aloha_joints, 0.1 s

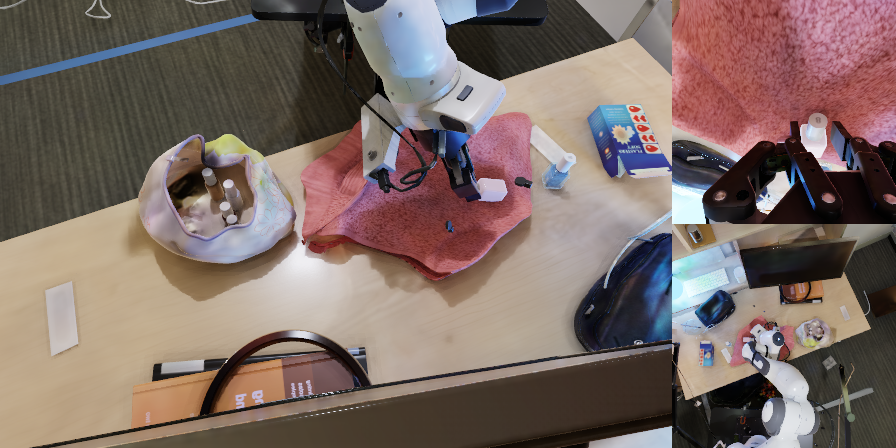R joints -45 51 43 -119 -4 161 -106, 604 73 41, 14 49 -86, -99 -1 -16, 36. Camera 965 -126 607, -45 0 -89, -2 100 1
[-0.785, 0.885, 0.754, -2.071, -0.065, 2.814, -1.847, 0.41]

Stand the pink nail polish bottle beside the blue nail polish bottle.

[-0.772, 0.882, 0.739, -2.074, -0.077, 2.828, -1.850, 0.41]
